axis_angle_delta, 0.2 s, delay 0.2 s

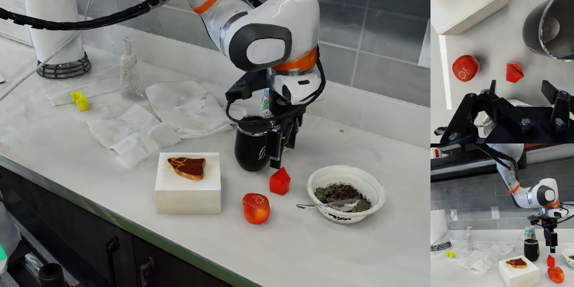R 541 -285 89, 0 -1 -100, 95 31 0, 76. Camera -157 -792 687, 58 59 -55, 72 -70 1

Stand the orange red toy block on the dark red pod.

position: 0.0 0.0 -2.6; rotation: 0.00 0.01 -1.00 3.9; gripper: 5.8
